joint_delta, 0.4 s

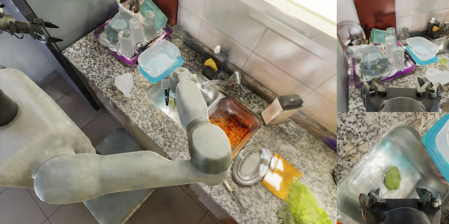R joints 36 48 -90 95 7 -9 -47, 541 -105 222, 24 22 -94, 68 65 33, 89. L joints 133 -48 -113 -122 -51 34 48, 304 456 438, 76 -30 -57, -38 -92 -3, 89. Camera 135 -425 1123, 30 29 -91, 69 -72 0

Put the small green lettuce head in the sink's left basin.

R514490503513502498495501
